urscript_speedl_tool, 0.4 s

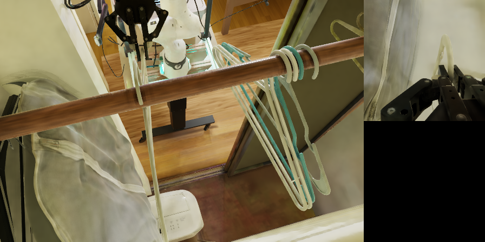R -84 473 378, 11 68 -73, 99 -1 14, 9. Camera 1394, 0 91 42, 100 0 0

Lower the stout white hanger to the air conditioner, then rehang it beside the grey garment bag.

speedl(in_tool([-0.001, 0.001, 0.001, 0.00, 0.00, 0.01]), a=5)
rq_move(255)
